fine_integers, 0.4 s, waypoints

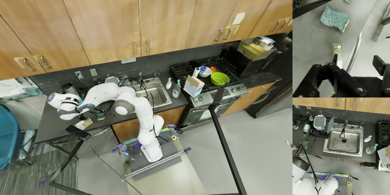R 378 480 342, 10 -23 -97, -95 -30 -2, 75. Camera -347 190 1269, 59 -25 -77, -39 -92 0
37771,48025,34160,24065,-17771,3317,7495

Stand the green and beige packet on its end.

39541,58369,31483,24015,-17449,3121,7471
